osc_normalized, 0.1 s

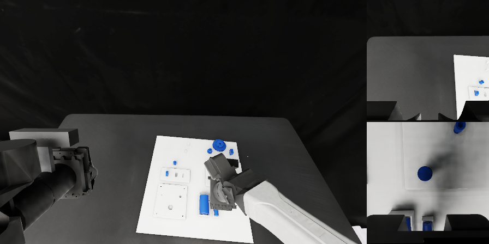R 291 -114 33, 21 -2 -98, -12 -99 0, 12. L 341 248 235, 76 -1 -64, -2 -100 0, 27. Camera 187 33 632, 63 -6 -77, -5 -100 4

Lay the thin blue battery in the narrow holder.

[-0.004, 0.005, -0.009, 0.000, -0.016, 0.002, 1.00, 0.000, 0.000, 0.000, 0.000, 0.000, 0.000, 0.28]
